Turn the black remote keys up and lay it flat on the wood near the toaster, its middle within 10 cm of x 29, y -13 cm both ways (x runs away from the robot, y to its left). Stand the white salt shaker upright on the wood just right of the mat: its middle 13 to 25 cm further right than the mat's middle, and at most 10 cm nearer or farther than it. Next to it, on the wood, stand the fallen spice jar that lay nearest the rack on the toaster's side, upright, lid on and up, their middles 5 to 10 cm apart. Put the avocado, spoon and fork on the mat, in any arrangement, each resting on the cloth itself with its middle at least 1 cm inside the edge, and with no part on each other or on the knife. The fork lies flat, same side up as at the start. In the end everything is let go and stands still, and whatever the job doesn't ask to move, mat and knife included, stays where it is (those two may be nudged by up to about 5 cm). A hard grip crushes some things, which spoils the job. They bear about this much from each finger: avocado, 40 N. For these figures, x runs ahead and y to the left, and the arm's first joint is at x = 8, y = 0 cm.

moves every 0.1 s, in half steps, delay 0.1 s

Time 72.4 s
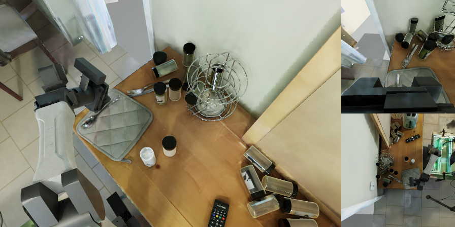C566 R446669340547560564577508436027

R583504524499542493495
R575502524500538494500
R583508530503540494500
R585510520500540494500
R582510523503538494500
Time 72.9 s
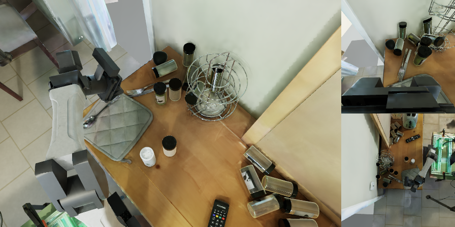C566 R456671348560559553562507422023

R576510520503534494500
R569510510501528496500
R558508507501524496500
R551504506501522496500
R544502504501518496500
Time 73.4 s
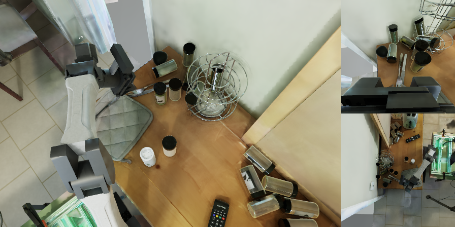C566 R465673353568559544550508413023

R541502504501516496500
R538502502501516496500
R540502503501516496500
R540502503501516496500
R538502502501514496500
